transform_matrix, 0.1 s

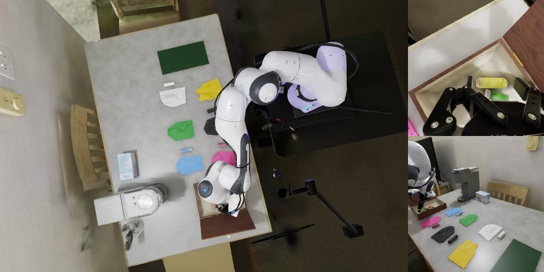R 475 441 31, -34 34 -87, 60 80 7, 79. Camera 574 223 1414, -2 -10 -99, -97 23 0
matrix: -0.722 0.600 -0.345 0.475 0.500 0.796 0.340 0.441 0.479 0.073 -0.875 0.031; gripper: 0.079

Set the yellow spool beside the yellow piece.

matrix: -0.714 0.606 -0.350 0.474 0.499 0.792 0.353 0.444 0.491 0.077 -0.868 0.023; gripper: 0.071
